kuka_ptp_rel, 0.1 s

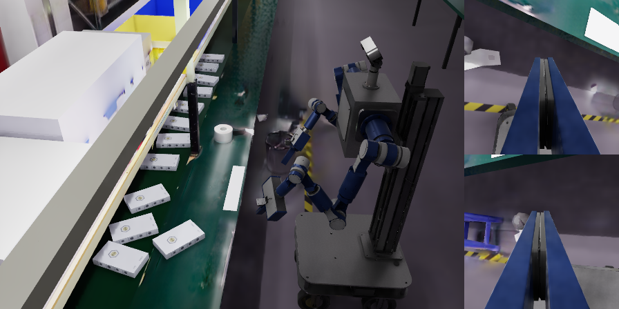R joints -107 115 53 -134 -22 93 18, 380 -33 145, 50 35 -79, 3 -92 -39, 0. L joints -102 -91 95 -131 -20 116 -33, 492 324 139, 38 -33 -86, 17 -89 42, 0. Torso joints 513. Base. Camera 517 1616 1305, 6 -82 -56, -100 -7 0

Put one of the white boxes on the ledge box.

SET_base({forward 4.7, left -1.3, turn_left 0.27})
